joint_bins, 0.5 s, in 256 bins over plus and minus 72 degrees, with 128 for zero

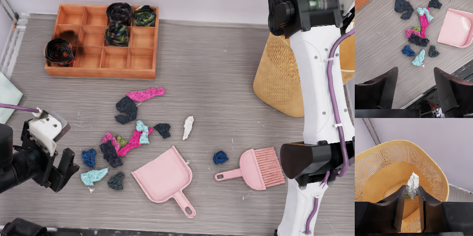R joints 11 125 147 -81 72 55, 463 -370 344, 35 -90 -27, -93 -38 4, 25. L joints -15 41 50 -54 14 13, 186 219 203, 61 -42 -68, -56 -83 0, 70. Camera 4 -33 863, 40 1 -92, 5 -100 2

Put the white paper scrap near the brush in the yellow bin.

128 129 131 126 128 128 0 128 128 128 128 128 128 204
